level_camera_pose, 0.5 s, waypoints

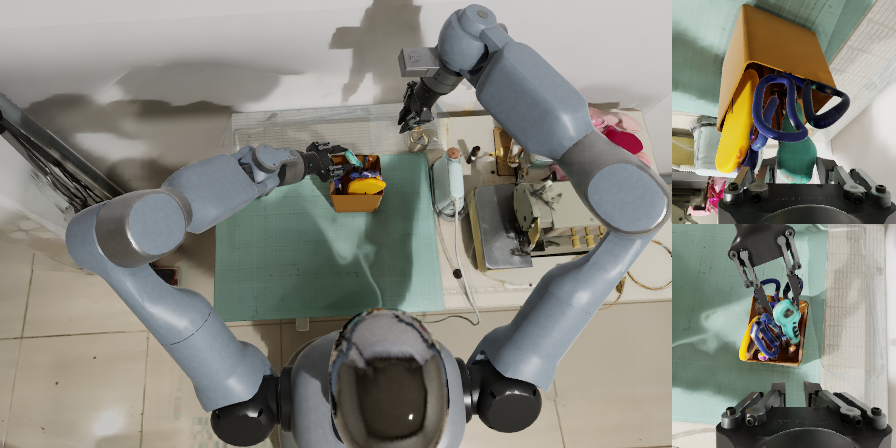R 132 955 515, -26 97 -3, -13 -1 99, 19. L 18 1062 491, 64 65 40, -44 -11 89, 40. Camera 1267, -1 96 29, 100 1 0
R533739379474597497487499599019 L504765373564565540456489589040

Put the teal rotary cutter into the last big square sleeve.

R533739379474597497488499599019 L504768373564565540456489589000
